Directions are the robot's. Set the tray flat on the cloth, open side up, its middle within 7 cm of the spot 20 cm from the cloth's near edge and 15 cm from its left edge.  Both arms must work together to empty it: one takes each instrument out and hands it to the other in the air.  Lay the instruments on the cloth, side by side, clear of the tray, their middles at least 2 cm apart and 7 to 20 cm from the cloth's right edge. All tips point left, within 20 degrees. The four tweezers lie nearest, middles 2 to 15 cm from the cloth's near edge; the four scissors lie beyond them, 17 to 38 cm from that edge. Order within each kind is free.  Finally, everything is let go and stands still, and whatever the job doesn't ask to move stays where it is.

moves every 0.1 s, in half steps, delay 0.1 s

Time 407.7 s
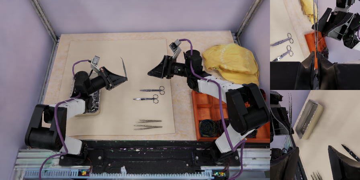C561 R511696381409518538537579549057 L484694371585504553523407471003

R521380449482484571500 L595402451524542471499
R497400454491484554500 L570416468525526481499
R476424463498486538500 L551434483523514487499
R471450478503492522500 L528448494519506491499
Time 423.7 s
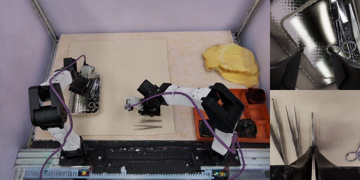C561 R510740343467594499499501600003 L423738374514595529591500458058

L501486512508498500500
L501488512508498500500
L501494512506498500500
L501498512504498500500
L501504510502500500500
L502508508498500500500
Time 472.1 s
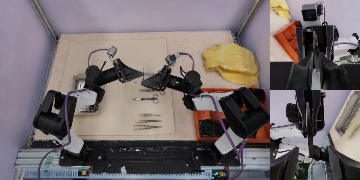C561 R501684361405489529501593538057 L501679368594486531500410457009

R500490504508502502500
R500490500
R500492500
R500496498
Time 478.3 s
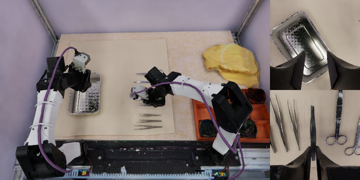C561 R515730353463593502501498600009 L438695367537569562586500450041

R517528485493498490492 L492504498
R517526483493498490492 L496500498
R517526483493498490492
R517524483493498490492
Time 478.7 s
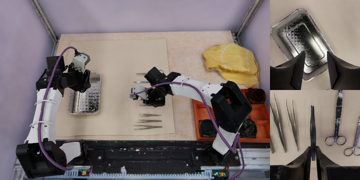C561 R515731353463593502500498600009 L437696367536571561586500450041

R515522483492500492492
R511514487494500494492
R509506490496500496492
R504500494
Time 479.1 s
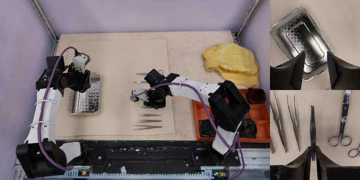C561 R516734352466594500500500600009 L437696367535572560586499450041

R504500496
R502498496
hold
hold
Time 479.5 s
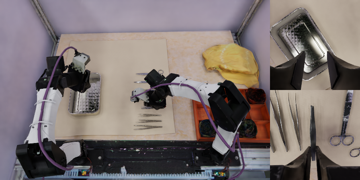C561 R517734351467594499500501600009 L437696367535572560586500450041

hold
R500506502
R500512502
R498518502
R498522504
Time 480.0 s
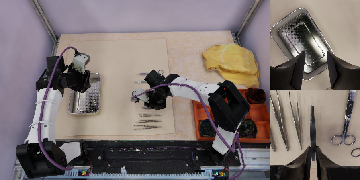C561 R517734351467595499499501600008 L437696367535572560586500450041

R494520508
R491518510
R491518510
R491516510
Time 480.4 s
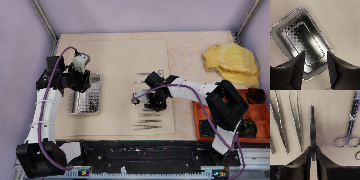C561 R518737350468595498499502600008 L437696367535572560586500450041

R493512510
R491508510
R491504510
R494504508
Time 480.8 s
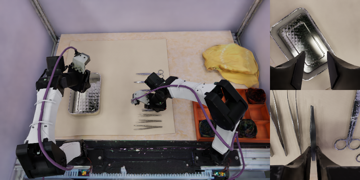C561 R518739350468595498499502600008 L437696367535572560586500450041

R494504508
R494504508
R496502508
R496502506
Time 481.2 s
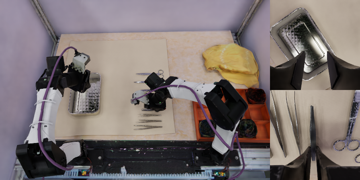C561 R517739351467594499499501600008 L437696367535572560586500450041

R498502502
hold
hold
R502500500498500500518
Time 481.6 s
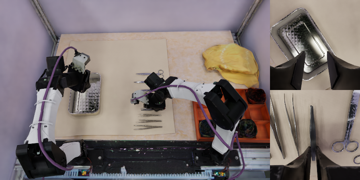C561 R517739351467594500499500600008 L437696367535571560586500450041

R502500498498500500518
R502500498498500500516
hold
hold
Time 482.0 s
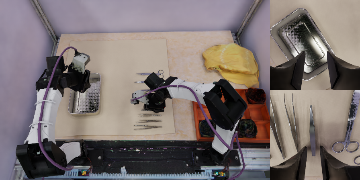C561 R517740351467594499499501600025 L437695367535571560586500450041

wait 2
R500486498
R500474498
R502446496
R502420500
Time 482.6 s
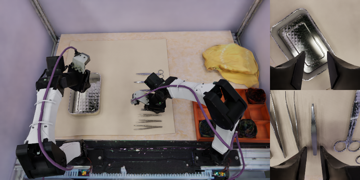C561 R518740350468595498499502600025 L437695367535571561586500450041

R508386502504500506500
R514362503508500508500
R526364499508500508500
R538378494506500506500
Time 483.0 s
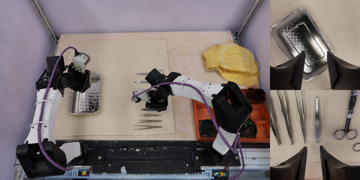C561 R519729349469595497499502600025 L437695367535571561586500450041

R545406491
R545426489
R533442492
R520448497
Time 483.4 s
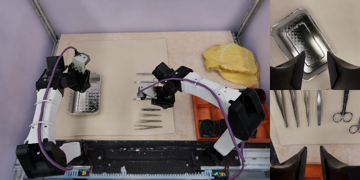C561 R526718347469595498500502600025 L437695367535571561586500450041

R508456502504498506500
R502460506506500506500
R497464510506500508500
R495464512508500508500
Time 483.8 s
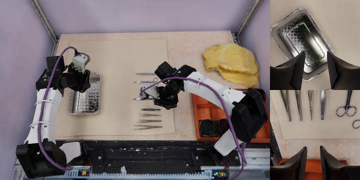C561 R528716346470595496499504600025 L437695367535571561586500450041

R495464514508500508500
R493464514508500508500
R493468512508500508500
R496480506504500506500
